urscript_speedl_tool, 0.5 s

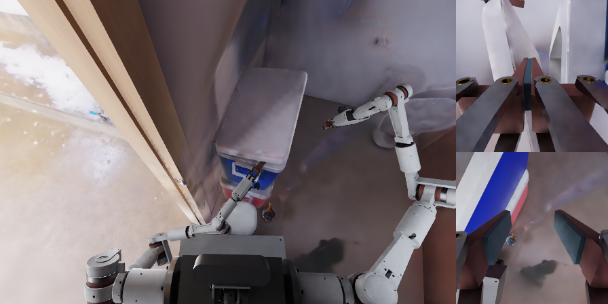R 427 849 559, -6 93 36, 99 0 17, 49. L 135 908 422, 61 -12 78, 4 99 12, 0. Camera 1716, -2 89 46, 100 2 0

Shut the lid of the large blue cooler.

speedl(in_tool([0.000, 0.000, 0.000, 0.00, 0.00, 0.00]), a=5) # right
rq_move(92) # right
speedl(in_tool([0.028, 0.040, -0.014, -0.07, 0.04, -0.02]), a=5) # left
rq_move(255) # left
